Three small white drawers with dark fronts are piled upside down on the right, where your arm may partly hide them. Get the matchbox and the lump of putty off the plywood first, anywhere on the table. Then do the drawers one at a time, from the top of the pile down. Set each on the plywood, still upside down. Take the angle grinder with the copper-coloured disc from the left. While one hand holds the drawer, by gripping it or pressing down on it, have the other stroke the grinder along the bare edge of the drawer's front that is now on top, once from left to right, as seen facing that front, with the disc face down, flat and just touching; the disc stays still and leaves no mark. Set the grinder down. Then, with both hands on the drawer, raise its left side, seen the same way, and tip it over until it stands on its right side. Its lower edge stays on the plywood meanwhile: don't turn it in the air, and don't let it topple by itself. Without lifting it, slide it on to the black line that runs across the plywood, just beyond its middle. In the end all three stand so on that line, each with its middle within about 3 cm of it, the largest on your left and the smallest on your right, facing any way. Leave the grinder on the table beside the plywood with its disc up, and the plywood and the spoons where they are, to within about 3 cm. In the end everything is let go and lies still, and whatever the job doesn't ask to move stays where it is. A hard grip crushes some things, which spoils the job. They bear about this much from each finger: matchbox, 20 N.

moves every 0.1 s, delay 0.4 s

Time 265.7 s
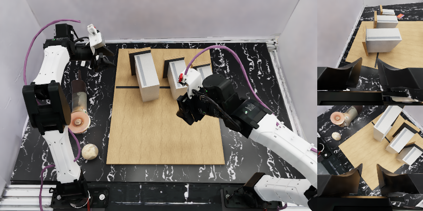C559 R515685356436557552562499578045 L456695418592530526523513403050

hold
hold
hold
hold
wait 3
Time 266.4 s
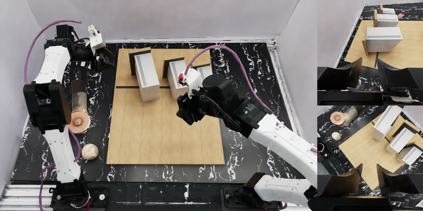C559 R515685356436557552562499578045 L456697418592530525523512403050

hold
hold
hold
hold
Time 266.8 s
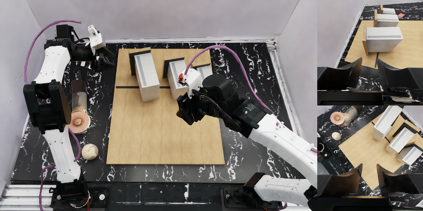C559 R515685356436557552562499578045 L456697418592530525523513403050

done
